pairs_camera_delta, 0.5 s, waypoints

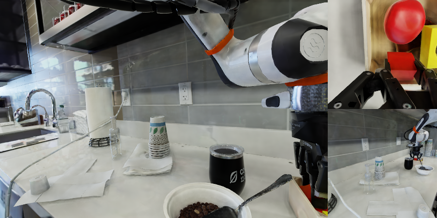R 294 170 315, 5 100 8, -38 10 -92, 34. Camera 268, -6 -99 -9

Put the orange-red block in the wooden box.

position x=+7 y=+6 z=+3 rotation rx=+0.7 ry=+0.7 rz=-0.7 grip=-34
